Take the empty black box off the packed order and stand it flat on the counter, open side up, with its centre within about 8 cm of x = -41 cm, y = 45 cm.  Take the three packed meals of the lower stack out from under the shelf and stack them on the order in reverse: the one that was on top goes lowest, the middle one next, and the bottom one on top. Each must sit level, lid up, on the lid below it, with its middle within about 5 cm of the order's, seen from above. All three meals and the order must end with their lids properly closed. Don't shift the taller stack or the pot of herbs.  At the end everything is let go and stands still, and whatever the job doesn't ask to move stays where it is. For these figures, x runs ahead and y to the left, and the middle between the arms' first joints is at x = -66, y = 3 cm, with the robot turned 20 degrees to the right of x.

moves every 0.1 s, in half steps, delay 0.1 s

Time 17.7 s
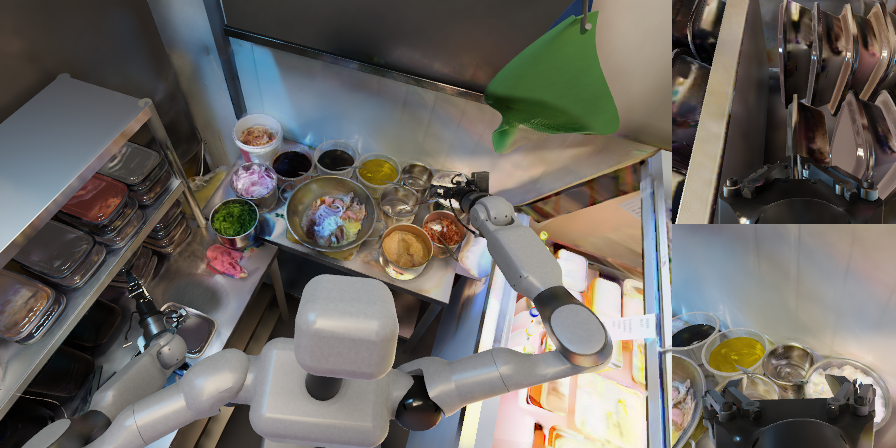C558 R590750449491560580599499512088e619689302 L340777381439497579496600501007e369727249

L504494504
L504494504
L504494504
L502496502
L502496502
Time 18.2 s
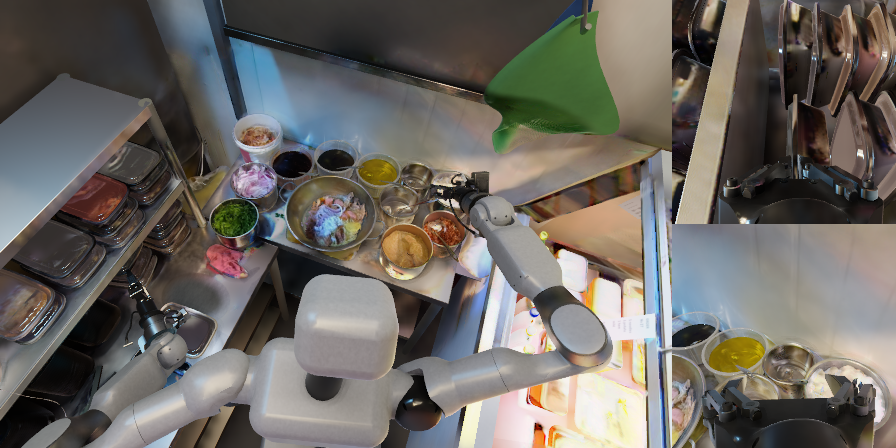C558 R590750449491560580599499512088e619689302 L341776381440496580496600502007e369727249

L502496502
hold
L523498489500504500494
L544500475500508500494
L557506460500510500494
L559510456498510500494
L557510458498510498494
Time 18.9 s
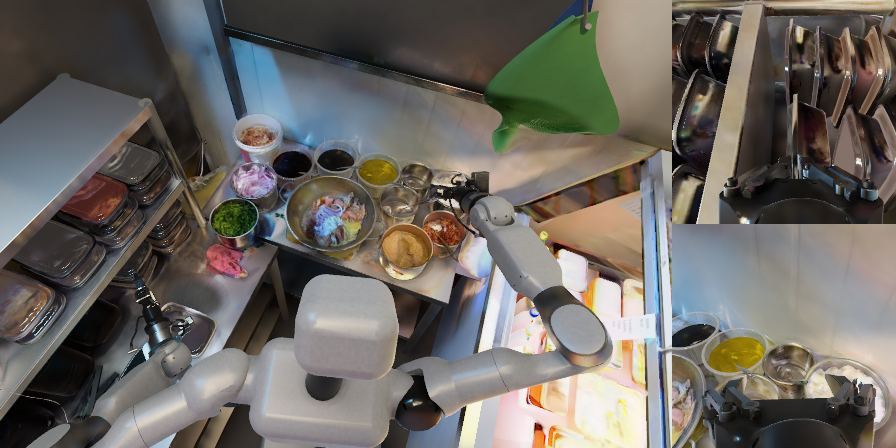C558 R590750449491560580599499512088e619689302 L350775377445494583495600504007e371724247

L557510456500508498494
L557510452500508500494
L557512454498508498494e513468493
L551514449496508498494
